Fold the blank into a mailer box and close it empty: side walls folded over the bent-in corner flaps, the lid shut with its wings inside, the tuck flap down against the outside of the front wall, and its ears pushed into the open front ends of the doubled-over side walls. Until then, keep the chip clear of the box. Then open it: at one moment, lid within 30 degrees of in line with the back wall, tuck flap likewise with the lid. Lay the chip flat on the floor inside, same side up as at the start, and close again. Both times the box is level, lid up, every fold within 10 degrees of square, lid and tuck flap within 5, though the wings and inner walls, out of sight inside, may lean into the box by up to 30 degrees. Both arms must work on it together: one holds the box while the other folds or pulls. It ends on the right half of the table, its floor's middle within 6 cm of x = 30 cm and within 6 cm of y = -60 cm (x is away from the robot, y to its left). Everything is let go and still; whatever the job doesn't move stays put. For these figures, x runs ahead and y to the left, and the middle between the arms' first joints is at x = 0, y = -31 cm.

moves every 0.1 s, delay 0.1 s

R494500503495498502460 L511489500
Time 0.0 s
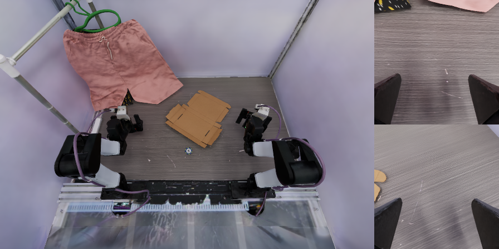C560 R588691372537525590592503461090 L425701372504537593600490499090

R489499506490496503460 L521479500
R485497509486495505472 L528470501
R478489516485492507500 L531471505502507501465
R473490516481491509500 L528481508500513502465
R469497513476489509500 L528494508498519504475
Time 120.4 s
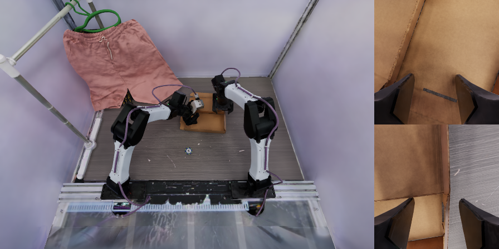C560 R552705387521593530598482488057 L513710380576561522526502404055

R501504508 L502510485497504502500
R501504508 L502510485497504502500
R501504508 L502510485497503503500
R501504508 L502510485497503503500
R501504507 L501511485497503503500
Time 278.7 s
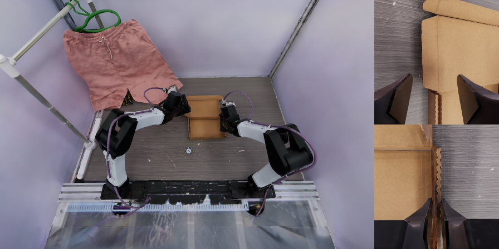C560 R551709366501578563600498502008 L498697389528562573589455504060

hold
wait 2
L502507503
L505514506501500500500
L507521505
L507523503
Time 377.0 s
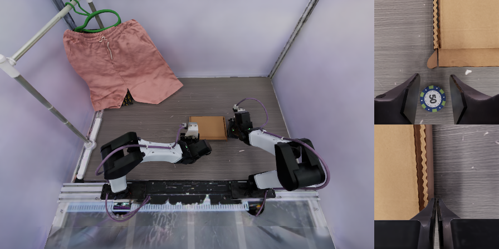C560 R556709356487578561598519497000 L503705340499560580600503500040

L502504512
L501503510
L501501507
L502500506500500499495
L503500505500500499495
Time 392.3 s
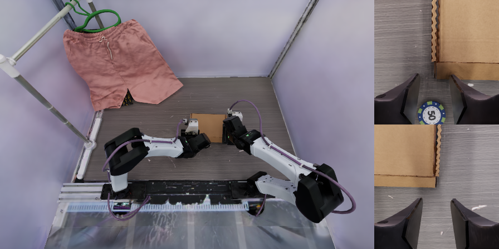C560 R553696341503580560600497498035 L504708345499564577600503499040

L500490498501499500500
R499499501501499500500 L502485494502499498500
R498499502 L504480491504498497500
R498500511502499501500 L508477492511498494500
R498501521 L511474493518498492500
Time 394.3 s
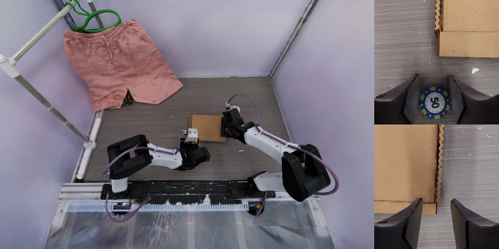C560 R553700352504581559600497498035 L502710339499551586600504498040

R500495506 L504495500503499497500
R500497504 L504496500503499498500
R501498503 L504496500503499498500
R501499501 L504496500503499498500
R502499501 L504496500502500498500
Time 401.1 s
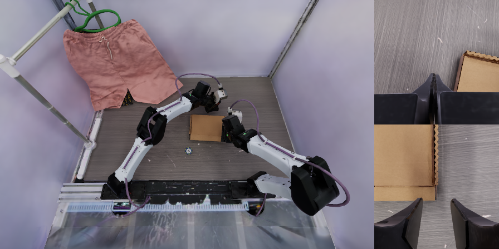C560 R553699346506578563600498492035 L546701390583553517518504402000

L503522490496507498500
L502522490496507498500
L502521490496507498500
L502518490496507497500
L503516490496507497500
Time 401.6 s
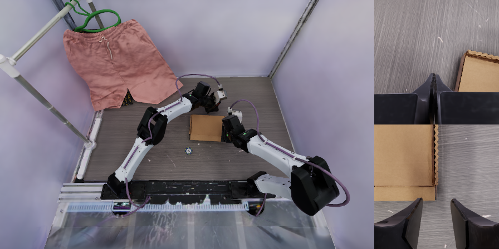C560 R553699346506578563600498492035 L546702390583553517518503402000

L502517490496507497500
L502517490496507497500
L501516490496506498500
L501511492497505498500
L502502494499504498500
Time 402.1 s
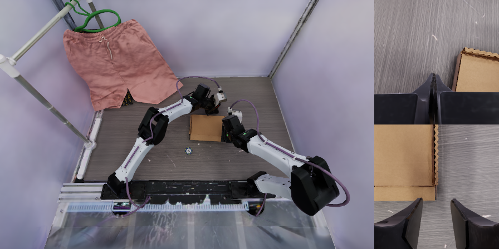C560 R553699346506578563600498492035 L546708387584553511514500401000

L502495498500502498500
L502493500
L500495501
L500495501
L500496502
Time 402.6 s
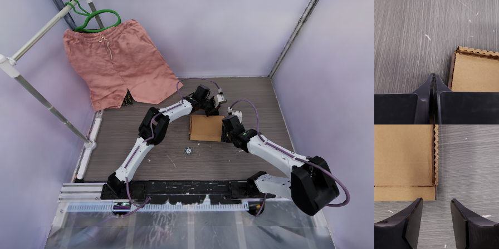C560 R553699346506578563600498492035 L547708386585551509511499401000

L500496502
L500496502
L500496502
L500496502
L500496501
L500496502
L500496501
L500496501
L500497501
L500497501
L500496501
L500497501
R499503501 L500497500
R498506503501500501500 L500497499
R498509503 L500498498
R498510503 L499498496
R497506505 L499499496
R497504505 L498499496
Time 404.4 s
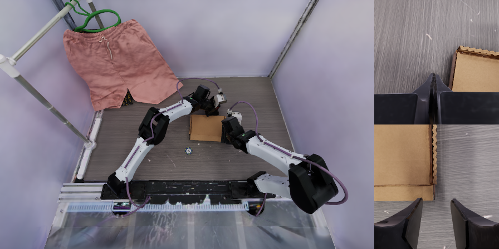C560 R554702345507579561600497492035 L547708386585552510512499401000

R497504504 L498497498
R497506503501500501500 L498498498
R497505503 L499498498
R497502504 L499498498
R497499504 L499498498
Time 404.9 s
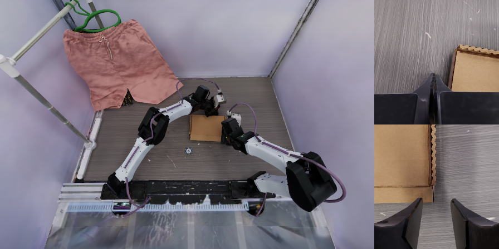C560 R554705344507579561600497492035 L546708386585552510512499401000

R497498504
R497499504
R497498504
R497499503
R498499502
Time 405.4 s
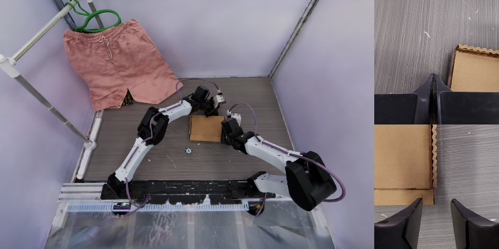C560 R554704345506578562600498492035 L546708386585552510512499401000

hold
hold
R500503500
R500504501
R500505501
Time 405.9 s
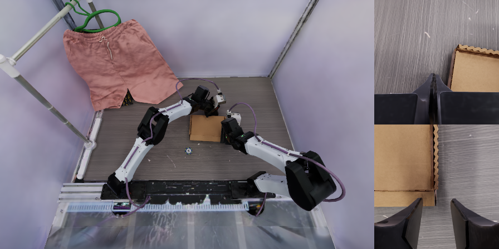C560 R553705346506578562600498492035 L546708386585551510512499401000

R500505501
R500504502
R501504502
R501504502
R501506502
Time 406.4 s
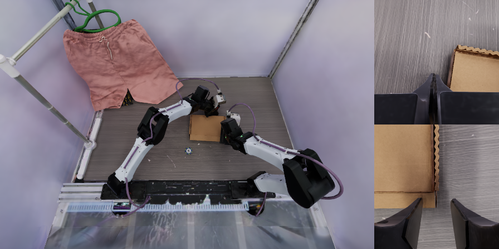C560 R553706346506578563600499492035 L546707386585551510512500401000

R502507502
R500500500500500500500
R500500500
L500502499
L500502499
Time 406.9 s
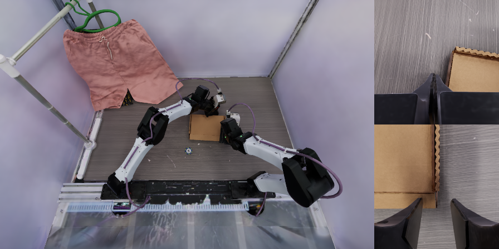C560 R552706347505577563600499493035 L546707386585551511512500401000

R502498495499501499500
R504496490498501497500
R502497487499501498500
R502498484500501499500
R504498489
R506502493501502498500 L500501499
R506504498501502498500
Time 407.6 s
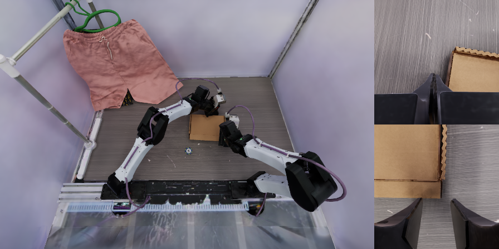C560 R551706343503578563600501494035 L546707386585551511512500401000

R506504499501502498500
R505505500501502498500 L500500499
R505505501502502498500 L500500498
R505506501501502498500
R505505501501502498500
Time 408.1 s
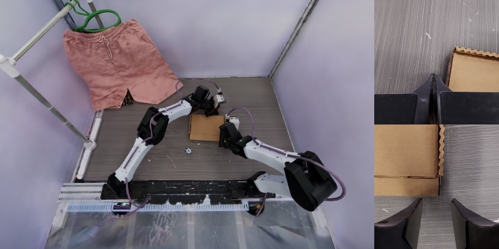C560 R552709342504578562600500495035 L546707386585551511512500401000

R505501502501502497500
R504499502502502498500
R505499502502502498500
R505499502502502498500
R505498502502502498500
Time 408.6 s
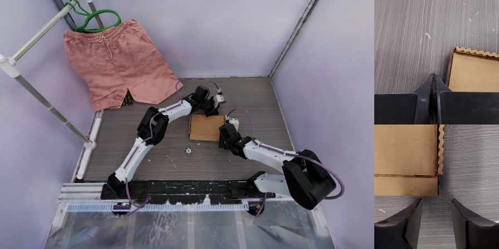C560 R552710341504578562600499495035 L546707386585551511512500401000

R504498502501502498500
R503498502
R502498501
hold
hold
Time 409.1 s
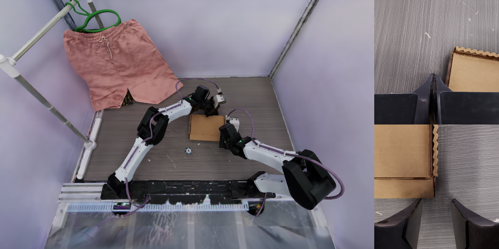C560 R553709342506578563600497493035 L546707386585551510512500401000

R500499503
R500499505
R500499508
R499498510
R498496513
R496493517
R495492518503499502500
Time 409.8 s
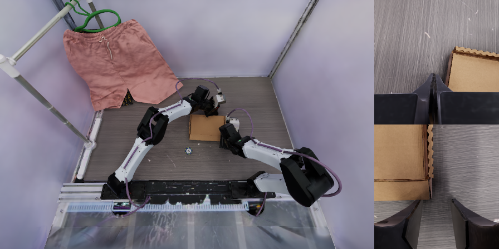C560 R554711342508579561600496492035 L546707386585551510512500401000

R494492519503499502500
R494492517503499503500
R494492516503498503500 L500502499
R494492513503498503500 L500502499
R494492512502498503500 L500502499
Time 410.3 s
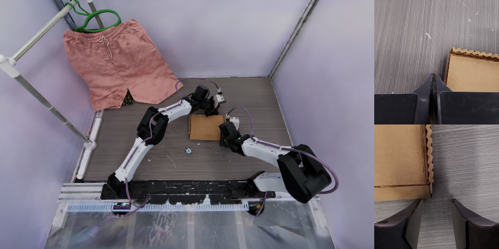C560 R554711344509579561599495491035 L546707386585551511513500401000

R493492511502498503500 L500502499
R493492511502498503500 L500502500
R493494509502498502500
R495496505
R498499502
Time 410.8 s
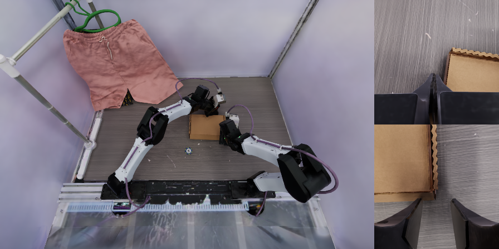C560 R553709347507577563600497492035 L546707386585551511513500401000

hold
hold
hold
hold
R500500501503500500500
R500500501505500500500
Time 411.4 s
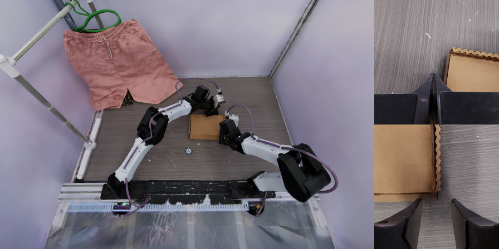C560 R552709347506577563600498493035 L546707386585551511513500401000

R501500502508500500500
R503501500509501499500
R505503498510501498500
R505502498511501497500
R505500499512501497500
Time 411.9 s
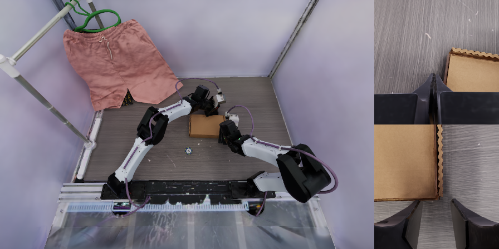C560 R552709349505572569600500493035 L546707386585551511512500401000

R505499500512501497500
R505498501510501498500
R505498502507502498500
R505497503505502498500
R505497505505502498500
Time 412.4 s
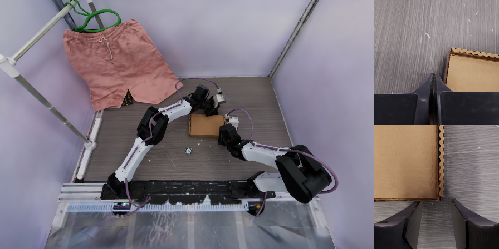C560 R552709349505567574600499495035 L546707386585551511512500401000

R505497506505502499500
R505497508505503499500
R500500500500500500500
hold
hold
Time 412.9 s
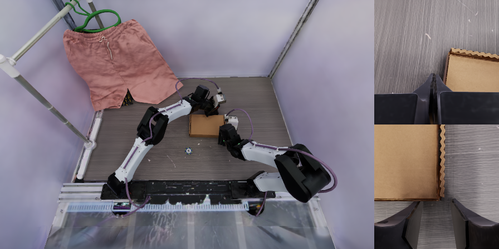C560 R552710350505567574600498496035 L546706386585551511512500401000

hold
R504500489498501498500 L499497501499501501500
R507500479495501497500 L497493502498501502500
R506482479496500497500 L493476504499501501500
R505466482497500498500 L488463506502501499500
R499463498499500499500 L475464501504503498500
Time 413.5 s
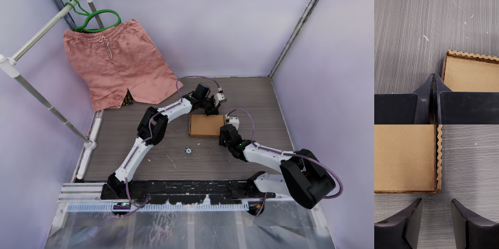C560 R552705347504568573600498496035 L546704385585553507510496401000

R494469510500501499500 L465461495506505496500
R497490506497501497500 L467461498507504495500
R499500505495501496500 L465460499508505494500
R500499506496501496500 L466464498509505494500
R499496508497501497500 L469475493507505496500
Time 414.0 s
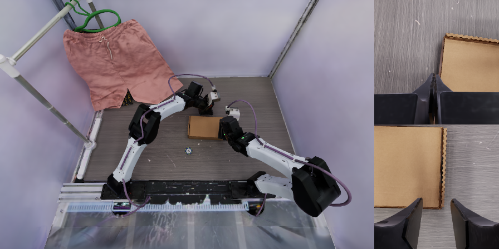C560 R549695352503566575600500496035 L534699380585553502505495400000

R499496505 L466475492507505496500
R502501500498501499500 L464472493507506495500
R504504497 L468474493507505495500
R499507508497500498534 L464472493507505495500
R492508519497500498534 L462473490507506495500
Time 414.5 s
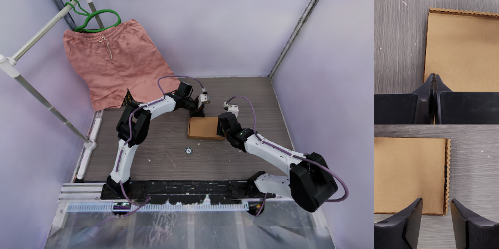C560 R548692355503565576600500496045 L523696376586551498500496400000

R491507519497499499524 L468477489506505496500
R489505522498499500500 L468483483506507495500
R489502523499499500500 L469490476505508494500
R489501524 L470495472504508494500
R488503525499500500500 L469496472504508494500
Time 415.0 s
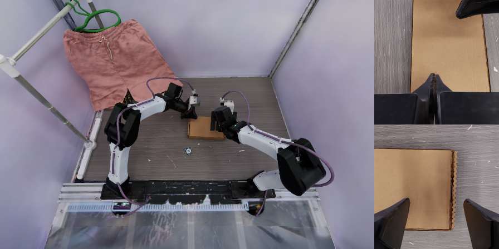C560 R544695364504569572600498496069 L511695368587548491492496400000

R489505523 L469494473506509494500
R489504524498500500500 L469494473506509494500
R488505526 L467496471505509494500
R487505527498499500500 L465498469504508494500
R490505521 L469498473503506495500
